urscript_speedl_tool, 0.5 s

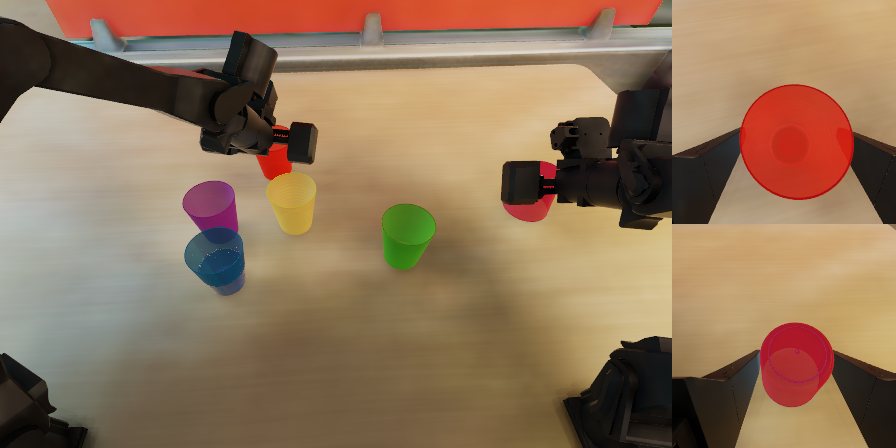R 334 397 416, -1 66 75, 100 -1 2, 57. L -116 405 507, 13 77 63, 98 -1 -18, 86. Camera 465, 0 77 63, 100 0 0

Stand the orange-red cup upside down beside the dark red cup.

speedl(in_tool([-0.001, -0.001, 0.000, 0.01, 0.00, -0.01]), a=5) # right
rq_move(43) # right
speedl(in_tool([-0.001, 0.003, -0.001, 0.01, -0.01, 0.01]), a=5) # left
rq_move(75) # left
